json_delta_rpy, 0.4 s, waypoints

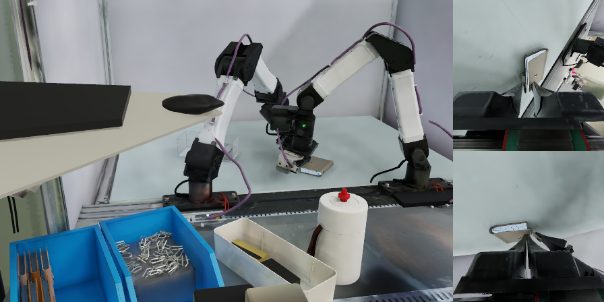R 186 -35 32, 33 -7 -94, 61 77 16, 0. L 236 -42 36, -36 -62 -70, -48 -52 70, 22. Camera -1033 393 534, 93 -14 -35, -15 -99 0

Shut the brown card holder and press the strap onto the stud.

{"right": {"position": {"x": -5.7, "y": -3.3, "z": -13.3}, "rotation": {"roll": -0.9, "pitch": 2.4, "yaw": -0.1}}, "left": {"position": {"x": -1.9, "y": -3.2, "z": -0.9}, "rotation": {"roll": 0.6, "pitch": -0.3, "yaw": 0.1}}}
